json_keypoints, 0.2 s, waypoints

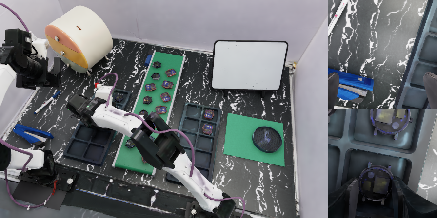R 258 178 22, 63 8 -77, 16 -99 2, 36. L 256 370 199, 50 13 -86, 25 -97 0, 89. Camera -192 -159 888, 54 13 -83, 23 -97 0
{"right": {"points": [182.3, 168.0, 114.6, 253.2, 205.7, 21.1, 262.0, 150.4, 22.3]}, "left": {"points": [195.8, 354.6, 301.3, 269.4, 317.2, 198.4, 242.6, 423.2, 198.9]}}

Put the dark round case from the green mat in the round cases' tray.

{"right": {"points": [182.2, 168.7, 113.5, 252.1, 212.7, 19.9, 262.9, 144.7, 21.4]}, "left": {"points": [195.7, 354.5, 301.2, 269.3, 317.1, 198.3, 242.5, 423.2, 198.8]}}
